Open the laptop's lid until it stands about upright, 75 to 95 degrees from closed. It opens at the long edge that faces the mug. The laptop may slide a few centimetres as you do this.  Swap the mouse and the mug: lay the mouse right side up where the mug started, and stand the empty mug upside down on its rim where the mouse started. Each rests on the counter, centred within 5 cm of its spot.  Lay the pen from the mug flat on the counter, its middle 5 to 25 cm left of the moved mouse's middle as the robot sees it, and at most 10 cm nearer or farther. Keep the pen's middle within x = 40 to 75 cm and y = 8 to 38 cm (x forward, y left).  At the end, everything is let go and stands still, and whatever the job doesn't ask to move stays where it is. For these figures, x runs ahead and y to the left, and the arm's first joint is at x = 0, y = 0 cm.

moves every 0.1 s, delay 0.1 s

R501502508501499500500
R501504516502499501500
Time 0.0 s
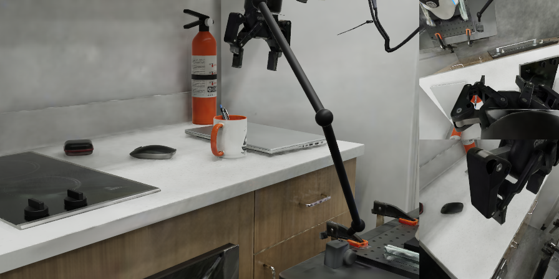C511 R520527538489599498418490443083e637447489

R502508536505497502500
R503512555508495502500
R501515568509494503500
R498517573510494503500
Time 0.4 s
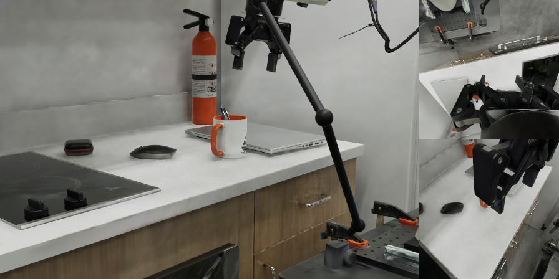C511 R520529546487599503420491441083e635447490

R491517576510493503500
R485517577511493502500
R478516576511493502500
R472514575511493502500
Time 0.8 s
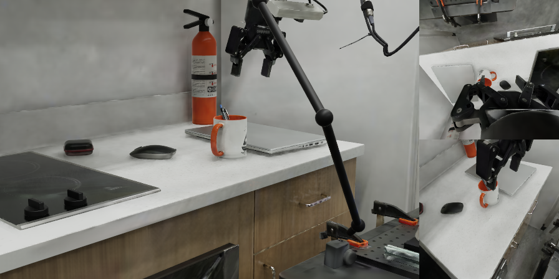C511 R519534567482598512423494436083e629444495

R471511567509493502500
R472508559508494501500
R478505546506495501500
R482502535504496500500
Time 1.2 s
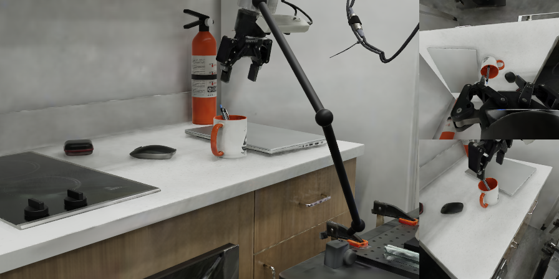C511 R513538584479596519427498432083e619442503

R488500523503497500500
R492497516503498500500
R495496512
R497496510
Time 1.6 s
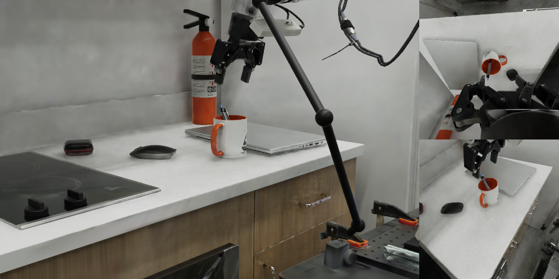C511 R510539588479596520428499430083e615441507

R498496509
R498496509
R498497508
R498499506
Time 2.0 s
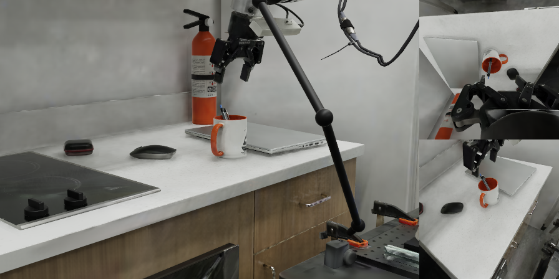C511 R509538590478595522429500430083e615441508

R499500504
R499501502
hold
hold
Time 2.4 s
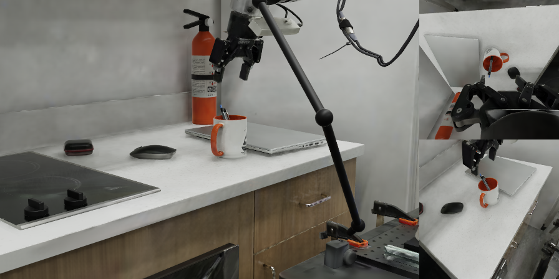C511 R509538591478595522429500430083e615441508

hold
hold
hold
R500502502501502501460
R500505505503504502460
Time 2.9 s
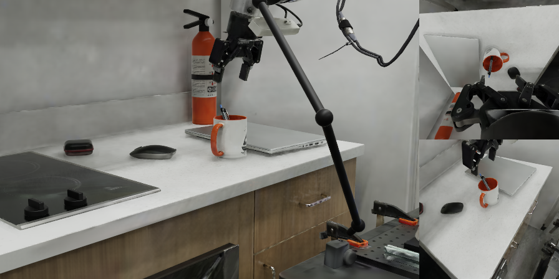C511 R509538591478595522429500430082e614441509

R499513512506508505460
R499522516509513508462
R499530519511516509472
R499535519512518510481
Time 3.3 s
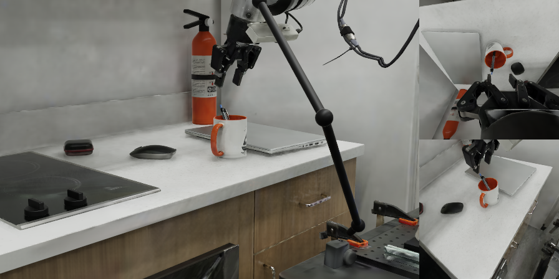C511 R508540596475592531425502434047e613442510

R498535517509515509490
R496535516506512508500
R495531513502508506500
R493527512500506504500
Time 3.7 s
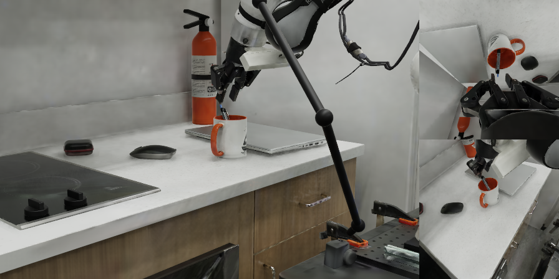C511 R507550603474586544417503445033e607442515

R493519508499504503500
R491512506499503503500
R493506503499502502500
R495503501
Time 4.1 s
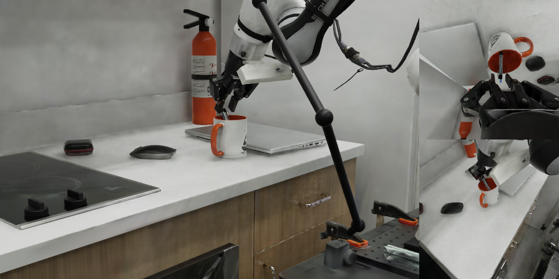C511 R506556605473585545415501447033e604443521

R496501500
R497500499
R498500499
hold
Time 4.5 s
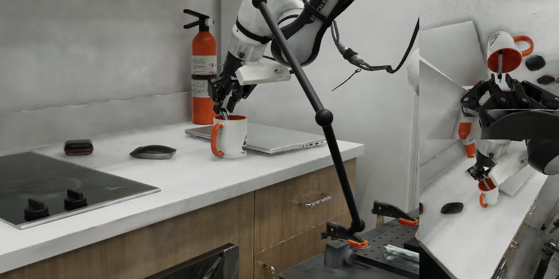C511 R505556606473585545415501447033e603443522

hold
hold
hold
hold
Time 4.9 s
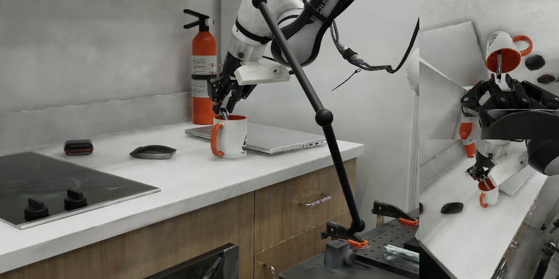C511 R505556605473585545415500448033e603443522

hold
R500500500500500500467
R500500500500500500467
R500500500500500500469
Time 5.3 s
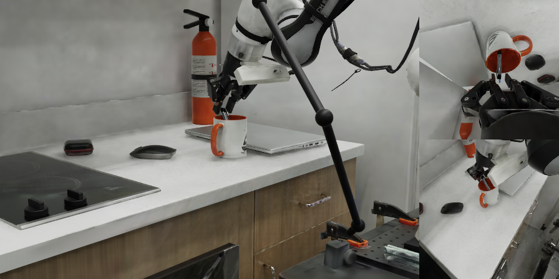C511 R505556605473585545414500448026e603443522

R500500500500500500479
R501500500500500500487
R501500500500500500487
R500500500500500500487
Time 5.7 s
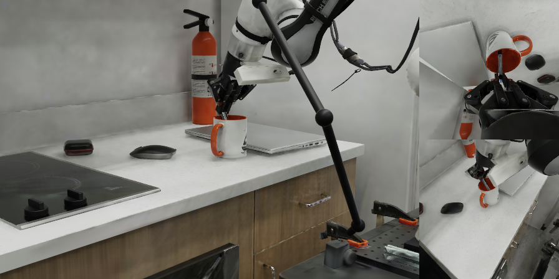C511 R505556605473585545414500448013e603443522

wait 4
R500491501
R499482502
R498460504
R498440505
R499426502
R499421498501499497490
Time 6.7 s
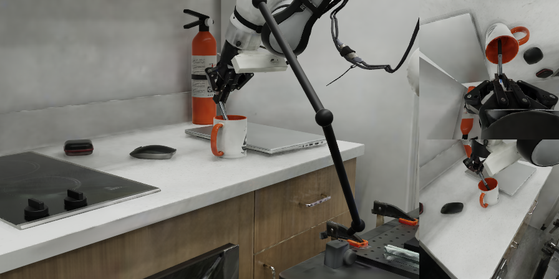C511 R503547609471585544414498449013e604443519

R493437483497496494490
R486456470492493491490
R479480460488491488490
R474497455486489487490
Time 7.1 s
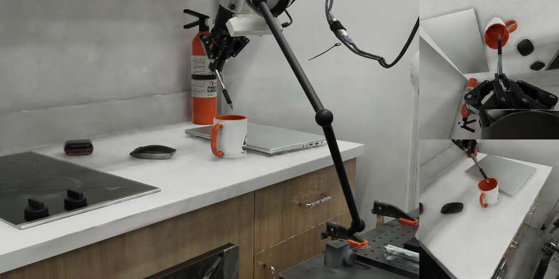C511 R500529606475587543415502447013e608442512

R475505461486490489490
R473515462485489488490
R471521462484489487490
R474520467485490489490
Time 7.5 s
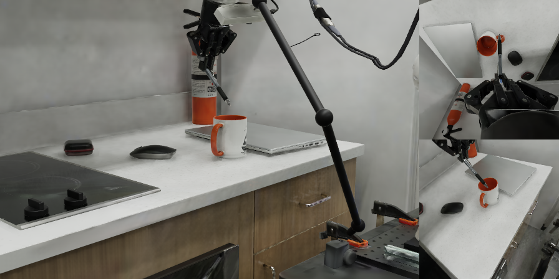C511 R494530596483593532420506440013e605442515

R473525467484489489490
R475529467484489488490
R478529469484489489490
R477533469484489489490
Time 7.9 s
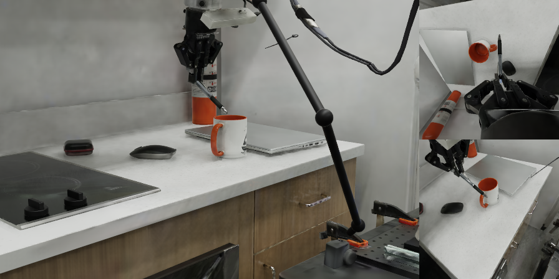C511 R488537589492597521427508432013e598444522

R478536469483489488490
R480535470484489488490
R479536470484489488490
R478537470484489488490
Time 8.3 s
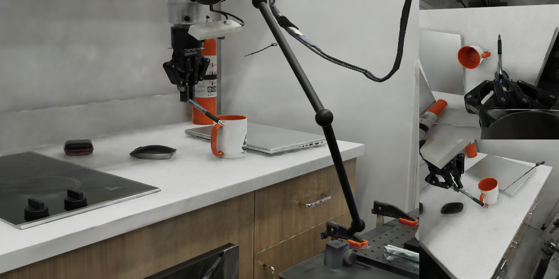C511 R484546583500599510433508426013e591448530

R480534472485489488490
R480535472485489488490
R480537472485488488490
R480535473486489488490
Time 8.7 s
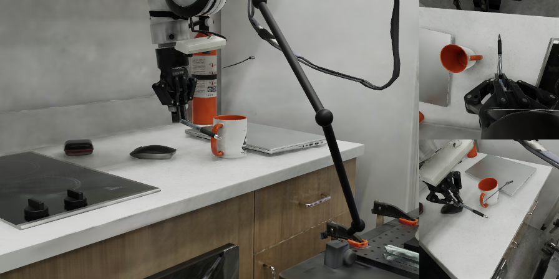C511 R479559576512599496441504420013e580456540

R482535476487490489490
R484532480489491491490
R487528484491492492490
R490520487494493494490
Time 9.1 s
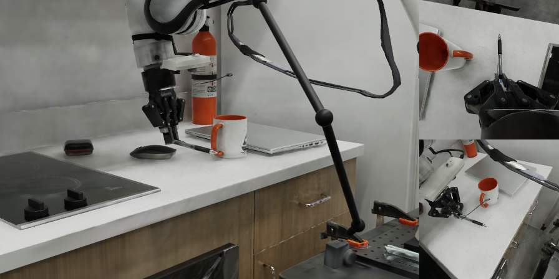C511 R475571571522597487446500416013e570466546

R493514489496494495490
R496510490497495497490
R498507491498496497490
R500506492498496498490
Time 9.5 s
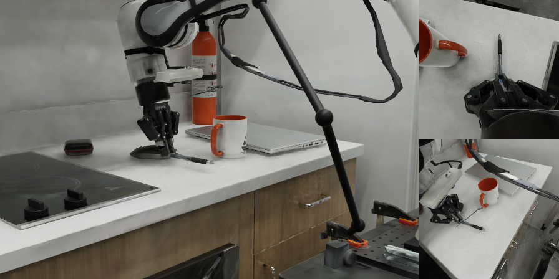C511 R473577570525596484448499414013e566472549

R500506493499496498490
R499506493499496498490
R499507493499496499490
R498506493499496499490
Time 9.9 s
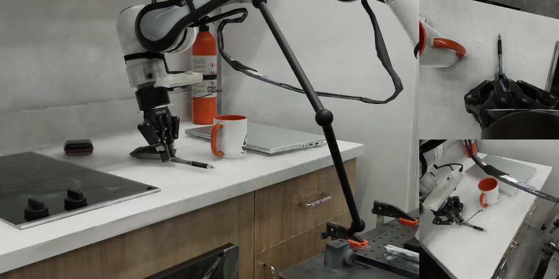C511 R474580569526595483448499414013e565473549

R498504493500496499490
R497501494500496500490
R496499494500496500490
R496499494500497500490
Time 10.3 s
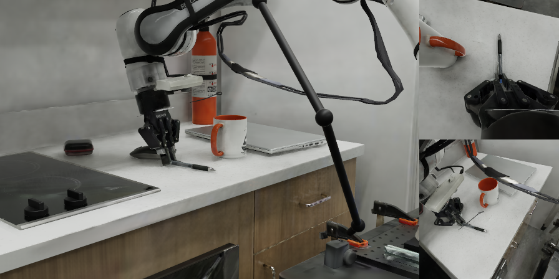C511 R474581569527595483449499414013e565474550

R496499494500497500490
R497499494
R498499495
R500499497
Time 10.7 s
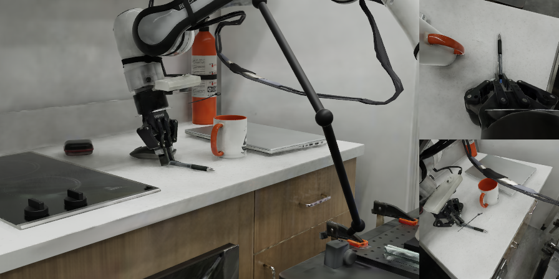C511 R473581568527595484451499413013e564474549

R501499498
R502499499
R502499499
R502499499
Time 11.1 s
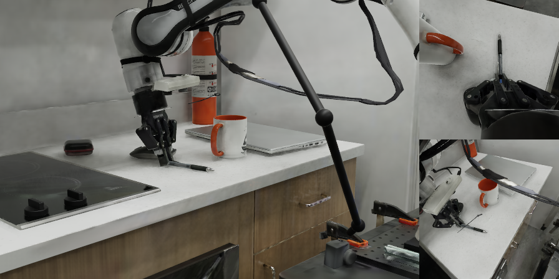C511 R473582568527595485452500413013e563474548

R501499498
R501498498
R501498499
R501498499
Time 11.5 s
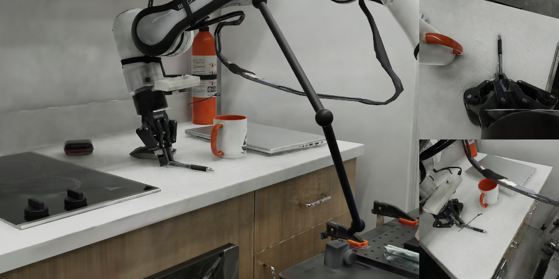C511 R473582568527595484451499413013e563474548

R501498499
R501498499
R501498499
R501498500
R501499500
R501499500
R501499499
hold
R501499500500500500540
R501499500500500500540
R501489500500500500540
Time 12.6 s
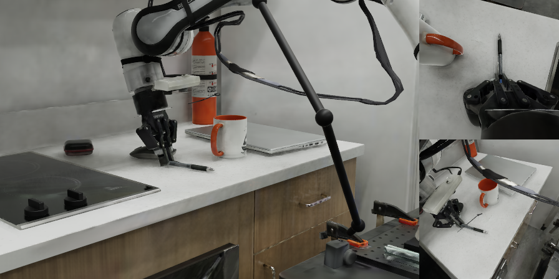C511 R473581568527595483451499413017e563474548

R501480500500500500540
R497467508501497503540
R493457516502494506540
R484466537505487513534
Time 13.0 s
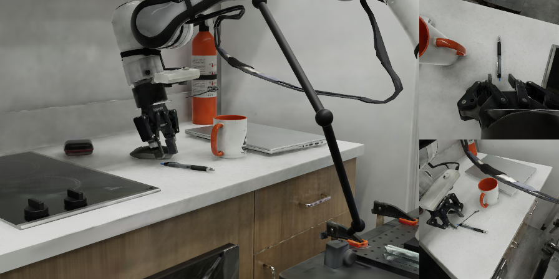C511 R473576568526595484452499412053e565472548

R478478554508481518525
R475492560509479520516
R476503560510480520507
R483508545508484515500
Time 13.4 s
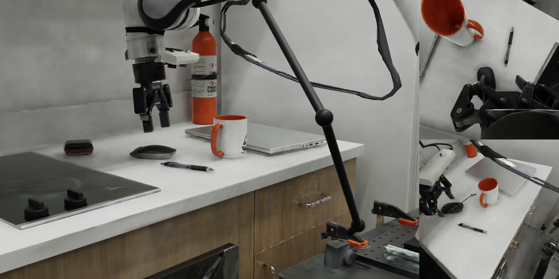C511 R466566582512599492467496406083e568469548

R488509531507487511500
R492508516506492506500
R494507508505495504500
R495506503504497503500
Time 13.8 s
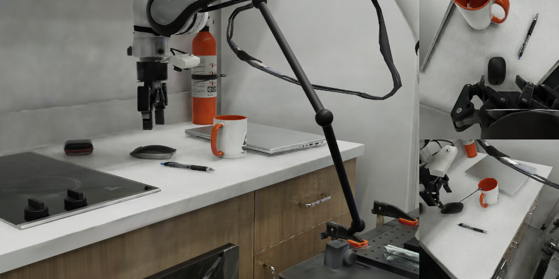C511 R463567591502600497478497403083e570469550

R496506503504497502500
R498506504503498502500
R498506505503498501500
R499505503503499501500
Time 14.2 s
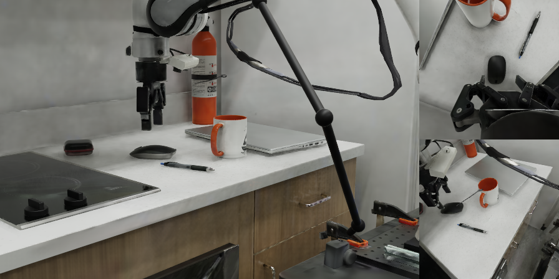C511 R462567591501600498480498402083e570469550

R499504502
R499502501
hold
hold
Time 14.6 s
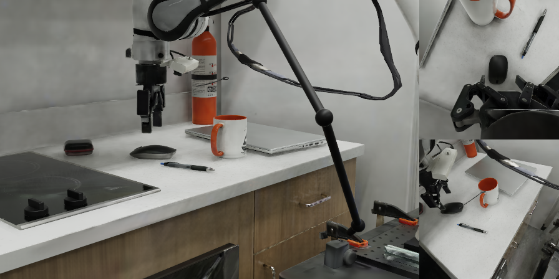C511 R462569592500600500481500402083e570469551

hold
hold
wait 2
R500508500500502500500
R500516500500503500500
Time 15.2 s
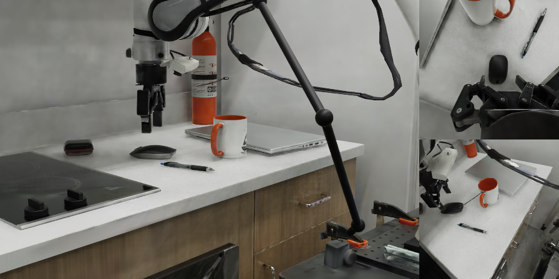C511 R462569592500600500480500402083e570469551

R499529500
R499539501500503500500
R499541502
R498538502
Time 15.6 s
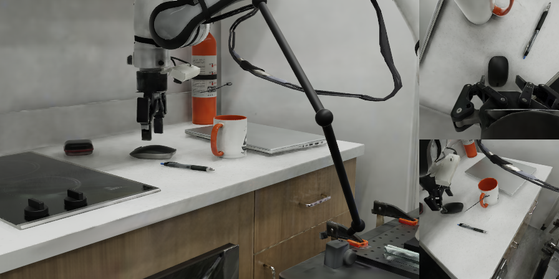C511 R462575591500600500478500403083e570470551

R497528502
R497519502
R496511502
R497507502
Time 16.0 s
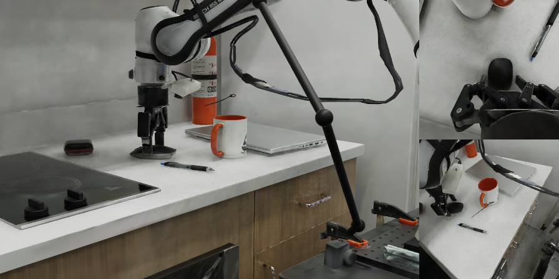C511 R463582591500600499477499403083e568473553

R497506502
R497506502
R497506502
R497506502
R497505502
